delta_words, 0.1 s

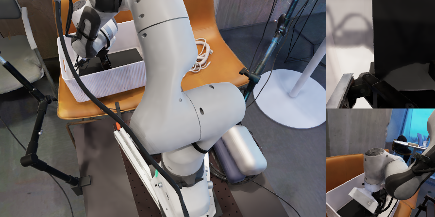R -246 893 861, 17 98 5, -32 1 95, 80. Camera 940, 0 81 58, 100 0 0

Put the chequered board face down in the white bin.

R left 4 down 17 near 12 tipnear 2 tipleft 2 close 1
